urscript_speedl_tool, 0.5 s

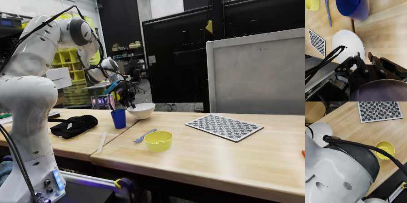R -172 307 1173, 38 88 -28, -71 47 52, 37. Camera 371, -3 23 97, 99 13 0

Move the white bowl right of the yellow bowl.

speedl(in_tool([0.000, 0.000, -0.002, 0.00, 0.00, 0.00]), a=5)
rq_move(146)
